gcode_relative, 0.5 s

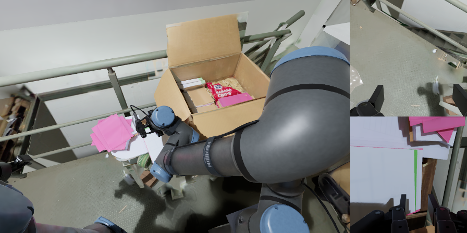R 559 -30 139, 51 10 -85, 84 16 52, 30. L 458 542 191, 42 18 -89, 55 -83 9, 88. Camera 69 0 842, 58 -18 -80, -29 -96 0

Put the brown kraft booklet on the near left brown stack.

T1 G91 G1 X-15.7 Y-3.3 Z14.5 A1.3 B-7.1 C0.0 S39.6
